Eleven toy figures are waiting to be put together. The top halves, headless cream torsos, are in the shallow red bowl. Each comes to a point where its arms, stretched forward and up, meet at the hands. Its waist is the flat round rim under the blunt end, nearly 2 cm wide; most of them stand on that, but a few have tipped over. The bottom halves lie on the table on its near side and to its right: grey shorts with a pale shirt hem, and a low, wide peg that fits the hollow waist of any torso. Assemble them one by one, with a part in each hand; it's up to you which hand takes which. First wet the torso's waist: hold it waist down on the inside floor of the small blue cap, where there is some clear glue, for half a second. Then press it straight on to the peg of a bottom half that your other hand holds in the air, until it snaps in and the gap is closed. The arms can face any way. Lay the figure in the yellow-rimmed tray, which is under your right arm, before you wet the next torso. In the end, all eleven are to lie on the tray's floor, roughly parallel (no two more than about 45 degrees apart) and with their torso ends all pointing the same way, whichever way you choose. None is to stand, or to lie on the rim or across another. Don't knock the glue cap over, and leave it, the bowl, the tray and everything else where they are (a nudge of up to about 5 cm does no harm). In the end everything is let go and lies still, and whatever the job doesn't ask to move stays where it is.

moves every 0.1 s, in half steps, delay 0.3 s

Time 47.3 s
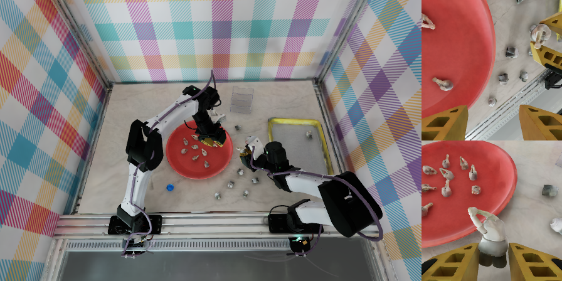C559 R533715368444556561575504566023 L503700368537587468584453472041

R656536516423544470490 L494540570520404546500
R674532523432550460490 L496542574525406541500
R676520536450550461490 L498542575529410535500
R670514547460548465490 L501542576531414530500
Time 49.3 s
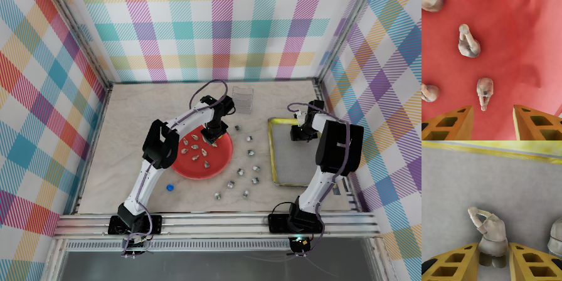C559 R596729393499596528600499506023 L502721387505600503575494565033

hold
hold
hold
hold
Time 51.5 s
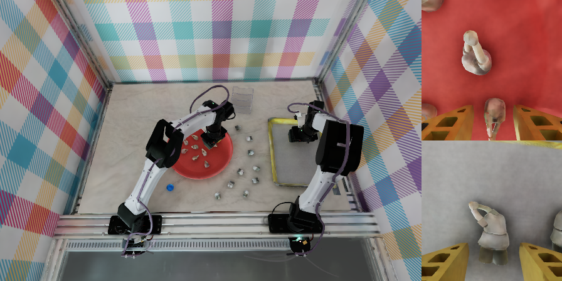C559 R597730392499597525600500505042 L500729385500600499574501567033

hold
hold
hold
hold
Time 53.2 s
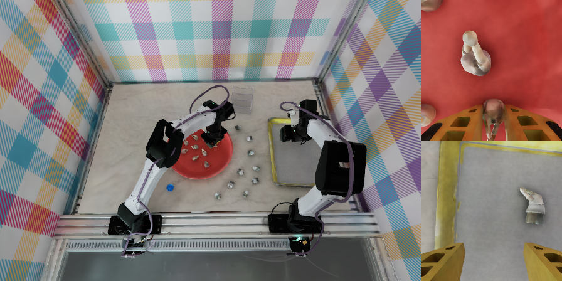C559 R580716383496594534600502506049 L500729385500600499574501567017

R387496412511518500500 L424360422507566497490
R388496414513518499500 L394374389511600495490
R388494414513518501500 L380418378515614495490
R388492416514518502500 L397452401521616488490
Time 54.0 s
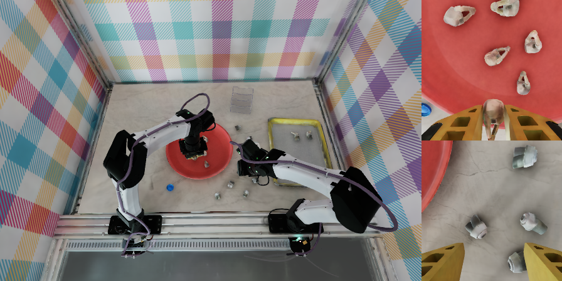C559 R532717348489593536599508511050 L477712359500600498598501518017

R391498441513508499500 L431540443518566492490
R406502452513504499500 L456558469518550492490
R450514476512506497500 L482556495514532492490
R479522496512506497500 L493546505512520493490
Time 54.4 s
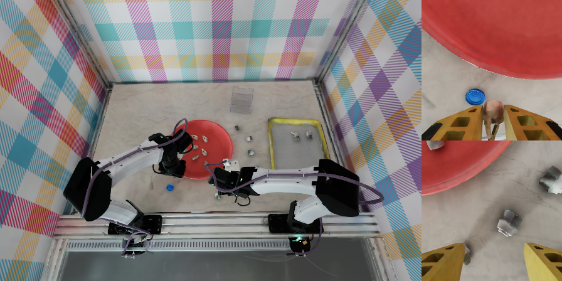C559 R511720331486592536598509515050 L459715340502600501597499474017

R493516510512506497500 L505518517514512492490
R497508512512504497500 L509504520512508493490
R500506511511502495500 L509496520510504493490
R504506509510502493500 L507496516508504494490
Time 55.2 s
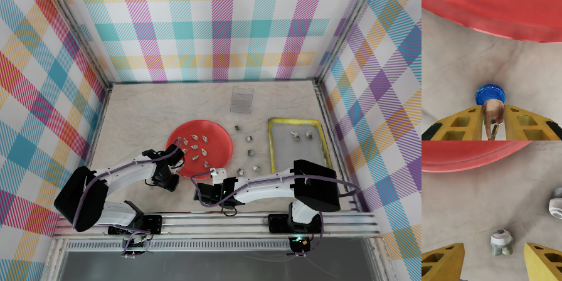C559 R501723326486591538599510513050 L453726335502600502591499459017

L502496504
L502496504
R498496501 L501496502
hold
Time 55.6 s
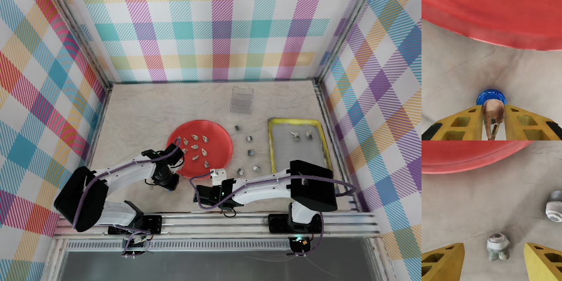C559 R502724327488590541599507514050 L454726336503600503590498457017

R497496499
R497496499
R496496500
R496496500
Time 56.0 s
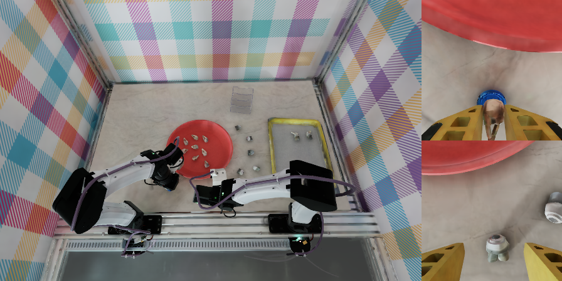C559 R502724327489590542599506514050 L454725336505600505590498457017

R496496500
hold
hold
hold
hold
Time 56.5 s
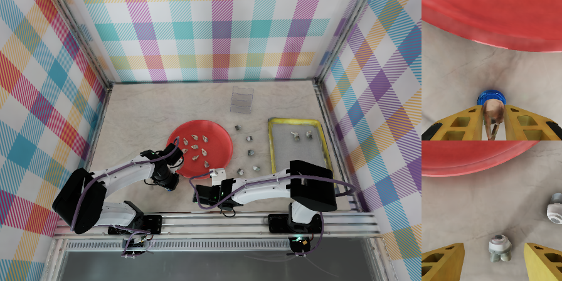C559 R501723327488590542599507514050 L454725336505600505590498457017

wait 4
R505512496498500496500 L496510495493500505490
R505522491499502494500 L493520490490500507490
R508534488499502492500 L490524487487500510490
R508538488500500489500 L490526487487500510490
R508532492500500491500 L491522489489500509490
R507526495501500493500 L491520491490500507490
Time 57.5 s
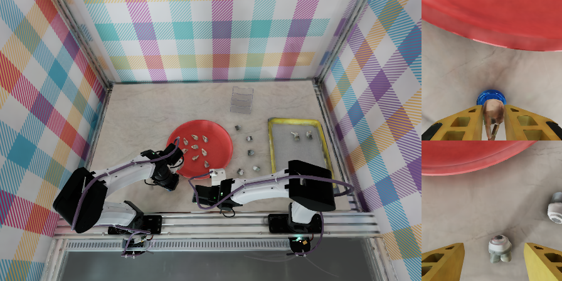C559 R501725327489590541599506513050 L453726336504600503590498457017

R504518498 L495516493493500505490
R502512499 L496512495495500504490
R500508500 L497510497
R500508500 L497508497
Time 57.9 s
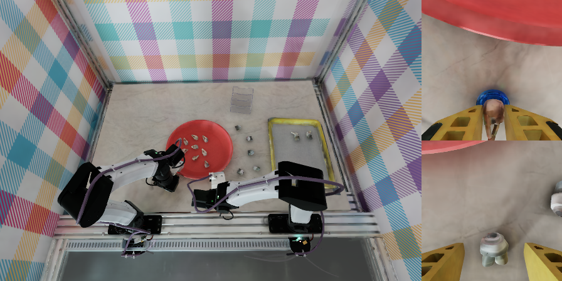C559 R503729325495591540599500513050 L453729335501600499591499458017

R500508500 L498508496
R500508500 L498508496
R502506499 L497508497
R504506500 L499504498
R507506501
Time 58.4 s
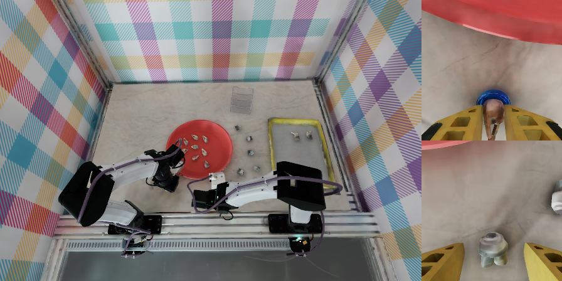C559 R503730325495591540599500513050 L452729334500600498591499458017

R507504501
R504502500
hold
hold
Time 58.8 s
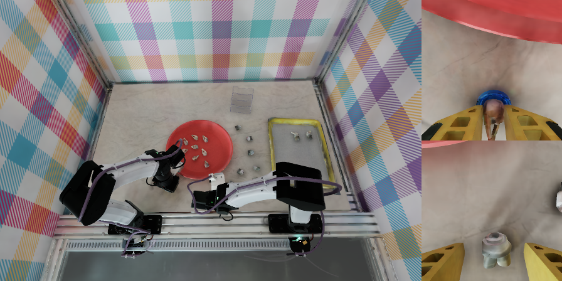C559 R502730325494591541599501513050 L452729334500600498591499458017

hold
R502502499499500498460
R502500499499500498460
R502500499499500498468
R500500500499500498478
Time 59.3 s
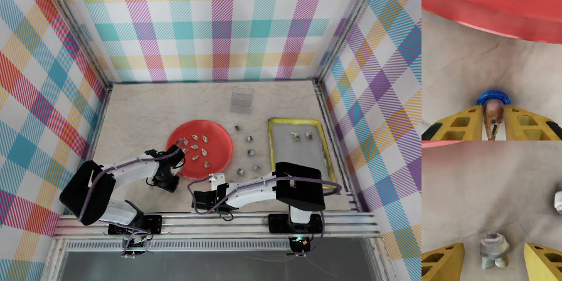C559 R503731325494591541599500513041 L452729334500600498591499458017

R502500499499500498478
R502500499499500498478
L503490507505500496490
L509476516511500491490
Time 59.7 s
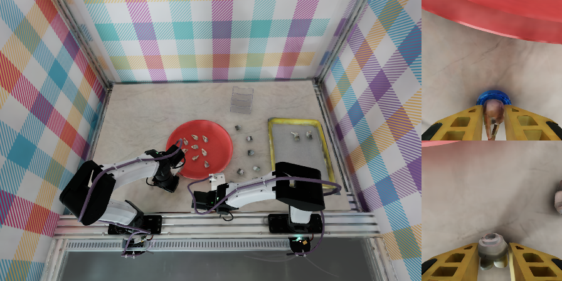C559 R503731325495591541599500513023 L452729334500600498591499458017

L511462515512500493490
L510446513512500493490
R495478502501500506490 L515428509501502493490
R489456505499500513490 L518414505489504496490
R496422519506490515490 L552410510476512485490
R500388535512478517490 L581418510462522473490
R504390564526450519490 L596432514452526466490
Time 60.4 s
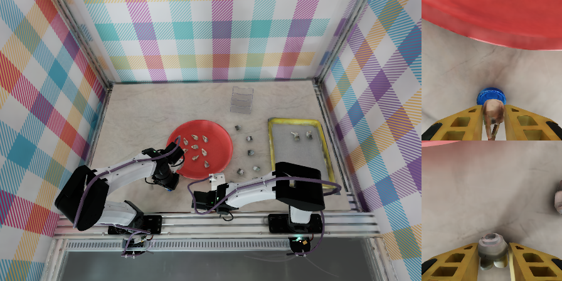C559 R503731325495591541599500513023 L454724337503600502591498458017

R512412587540426515490 L602436518450528461490
R486418602561422534490 L602432523454526459490
R437398609574424563490 L603426524455524457490
R422394596571428571490 L601426532462522458490
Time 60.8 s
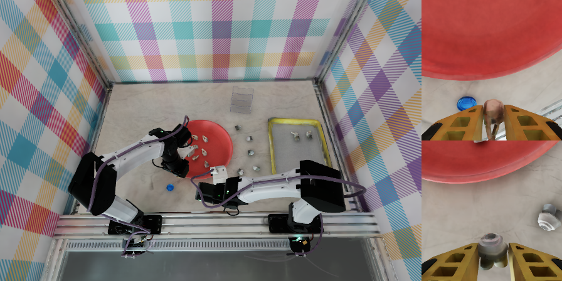C559 R504719330483588545597506524023 L468713344515598488586480452017

R432396583568430569490 L599426535464520459490
R455410572560442552490 L595434537475516463490
R470418566555454541490 L592438536481514467490
R472422554546466534490 L574460513485512476490
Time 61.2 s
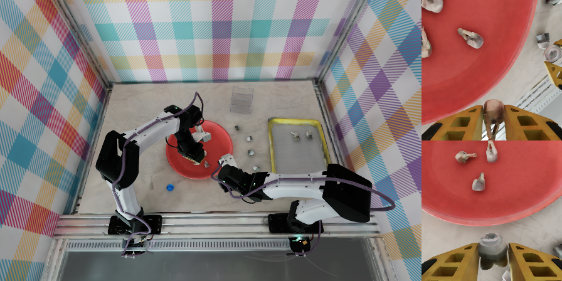C559 R508717345459573555585509552023 L486705354532590470574456449017

R479438546538476527490 L559478496486510482490
R477448528527480521490 L536494473487508490490
R476452515522482519490 L528502466489508494490
R475448507520484520490 L520496471491506495490
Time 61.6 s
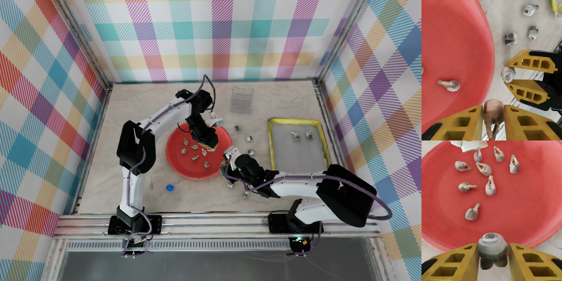C559 R509714355444558558576509564023 L500700364544583465564444448017

R476450506519488518490 L513496479491504495490
R481454506516490517490 L509496485491502495490
R483458505516490517490 L509496485492502497490
R483458505515492515490 L507496486494502496490
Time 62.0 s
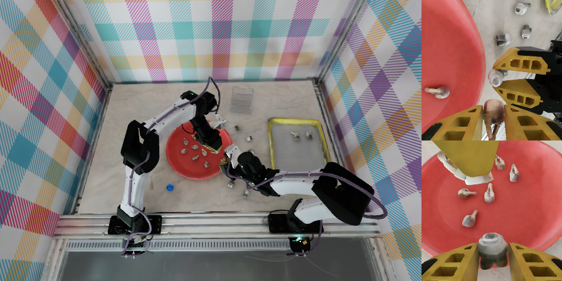C559 R509714357441556558574508567023 L503701362544581462562442447017

R485462506513494514490 L508496488494502496490
R486464508512498512490 L508498488494502496490
R492472506509500509490 L504498489
R495480504505500507490 L503500492
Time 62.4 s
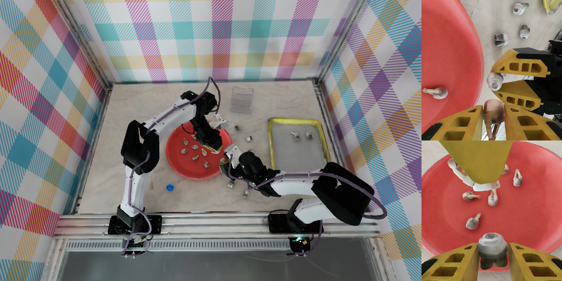C559 R508712357437552558571507570023 L503700362544581461561441447017

R499488503 L499500494
L498500496
L497500497
R502504499 L497500497
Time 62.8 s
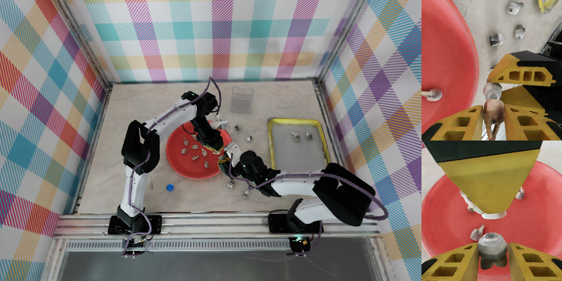C559 R506708358434547559570508571023 L504700361546579459560439448017

R502504499 L497500497
R502504499 L497500497
R502504499
R502504499
R502504499
R502504499
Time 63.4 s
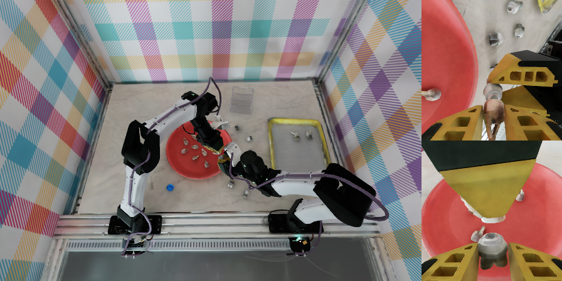C559 R506708358434546559570508571023 L504700360546579459560439448017

R502504499
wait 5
R500500500 L499500498
R499498503 L498498495498500501490
R495492504501500502490 L498498496
R491484509 L501496497
R487476510504500505490 L502496499
R484470514505500507490 L502496499
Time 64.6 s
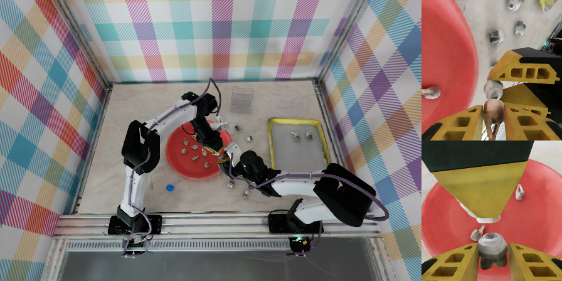C559 R506708358434547559570508571023 L504700360545579458560438449017

R479460516508500508490 L502496499
R474452520509500511490 L502496499
R466424528517500519490 L503500497498500501490
R460400533523500527490 L502504495
R458394534525500531490 L502508495497502503490
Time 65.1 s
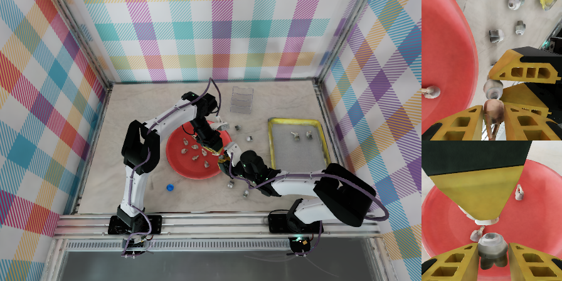C559 R506707358434546559570508571023 L504700359545579458560438449017

R462392532527502532490 L499512494
R464398531526502530490 L499512494
R464398531526502530490 L499510494
R479446518514502516490 L499504498498500501490
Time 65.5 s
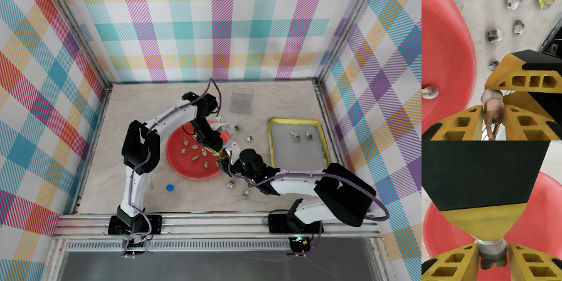C559 R504705359433544560569508572023 L504700359545578457560438449017

R497492503501502502490 L499496503500500500490
R497494503 L499496503
R499496503 L499496503
R499494503 L499496503
R498496501 L499496503
R499494503 L499496503
R499494503 L499496503
R499494503 L499496503
R499496503
R499496503
R499496503
R498496501
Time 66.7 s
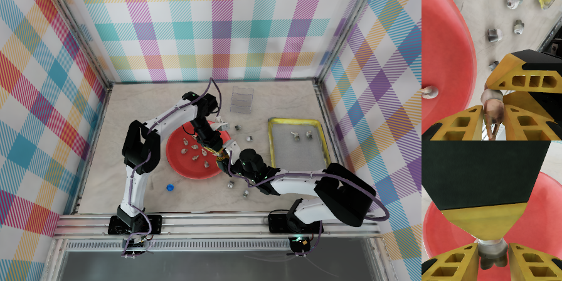C559 R504705359433544560569508572023 L504700359545578457560438449017

hold
hold
R500498504
R500498504
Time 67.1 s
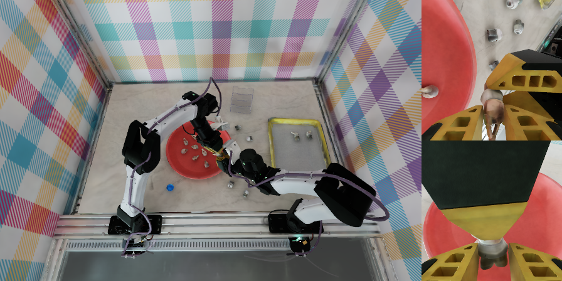C559 R504705359433544560569508572023 L504700359545578457560438449017

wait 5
L500500500500500500528
L500500500500500500528
L500502500502500499522
R498504496
R498506495
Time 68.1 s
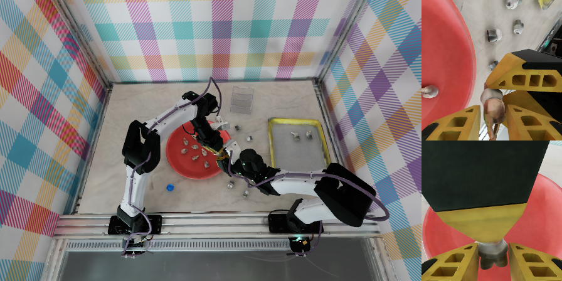C559 R504704360433543561570508571023 L504700359545578457560438449032

R498506495497496497490
R498506495497496497490
R498506495
R509522490497496497490 L492482512
R521540484494498496490 L481462522
R561548499480502494490 L456482548527516506500
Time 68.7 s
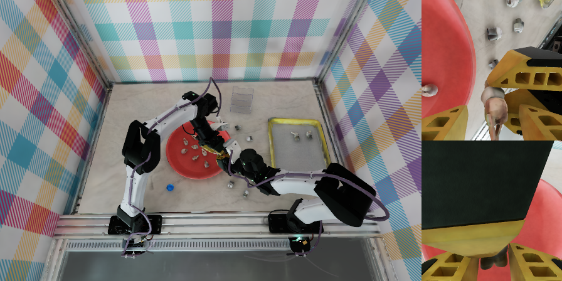C559 R504704360434542562571508570023 L504700359544578456560438450043

R597546521468508492490 L429508571546532515500
R642558525438520479490 L402552596571546536500
R666578499411524467490 L392576616587552553500
R656562501407528467490 L408580617589552552489
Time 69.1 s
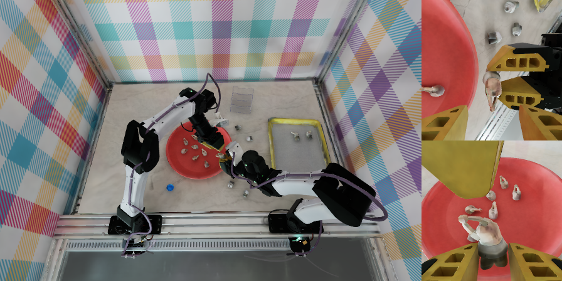C559 R510709361436547561572510569023 L502697363545580460557440444043

R641540507411530472490 L425576616585550548489
R631536510418534473490 L442564596567540538494
R629542511418536473490 L454554575552532529500
R643540522428544466490 L467542550536520521500
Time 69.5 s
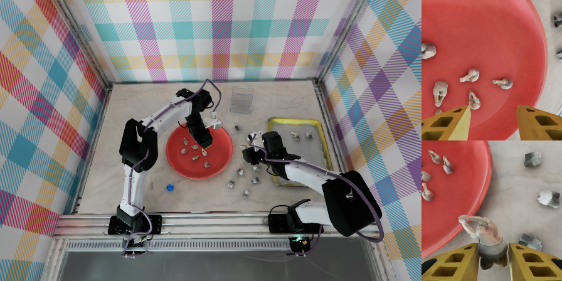C559 R536714371456571554587521544023 L488709375520596481548473417036

R659530537439550457490 L477532532524512515500
R657524549455550457490 L486512528519506509500
R648522553464548463490 L492500526516504506500
R611542529471536474490 L493494525515502504500
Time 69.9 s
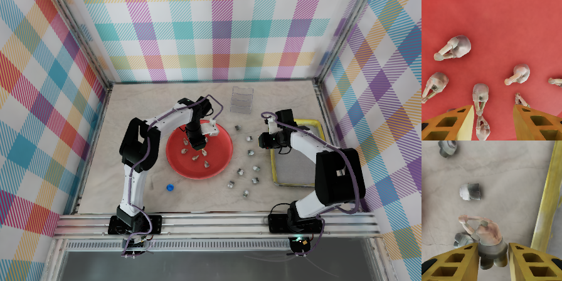C559 R557718383476590536597520513023 L481721381506600496537494407033

R580558508472528482490 L494492520513500505500
R543560483477516488490 L493492518511500506500
R522552481483508492490 L492492517511500504500
R515528485490506493490 L494490516510500502500
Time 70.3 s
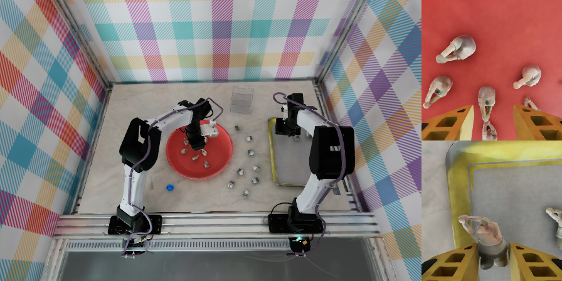C559 R578722396498596528599505489023 L481723382504600499534497406033

R513518485493504494490 L496492511507500501500
R512516482491504495490 L499490507
R510518478489504496490 L499490503
R510518478489504496490 L501492502
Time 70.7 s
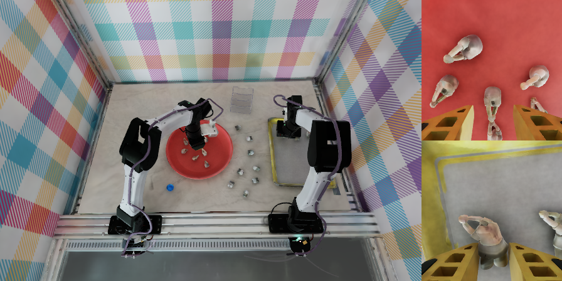C559 R580727396501597524599502485023 L480723383503600502534501406033

R509518476489502496490 L503492501
R507518477490502498490 L502496499
R506514480491502500490
R505508487493502499490
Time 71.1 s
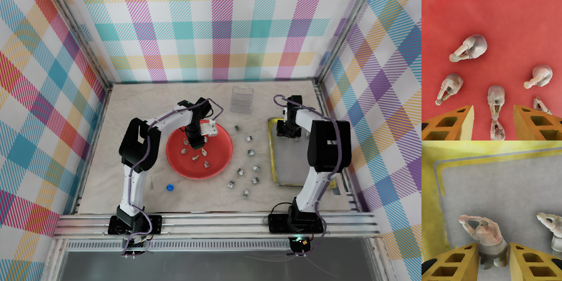C559 R581727396502597524599501485023 L480722384503600503534502406033

R504504489
R501500493
R500500496
R498498496
